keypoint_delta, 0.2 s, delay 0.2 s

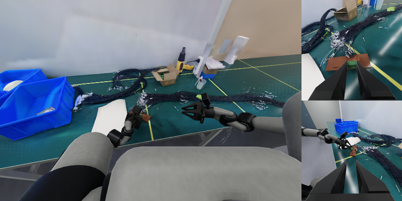R 178 406 318, -94 22 26, 26 0 96, 25. L -71 536 377, 39 45 80, 85 16 -50, 24. Base. Camera 592, 0 72 69, 100 0 0

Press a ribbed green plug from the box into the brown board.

R500500500499500496501500504 L500513501479496514519504489 B500500500
